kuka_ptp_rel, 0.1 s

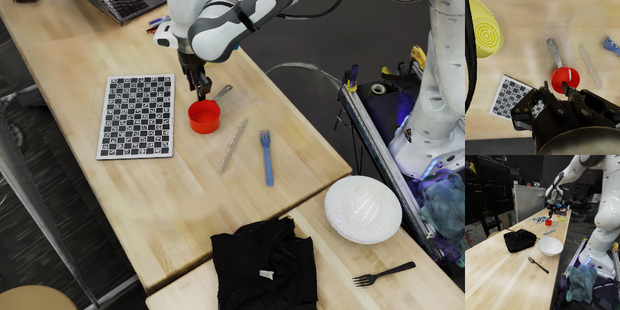R joints -18 21 -12 -114 7 133 -49, 531 -284 83, -2 3 -100, -25 97 3, 41. Camera 681 569 1030, -16 -55 -82, -96 28 0

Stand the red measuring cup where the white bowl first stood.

PTP_REL {A1 -0.15, A2 1.04, A3 0.15, A4 -0.03, A5 0.35, A6 0.98, A7 -0.29}
GRIP(39.9)
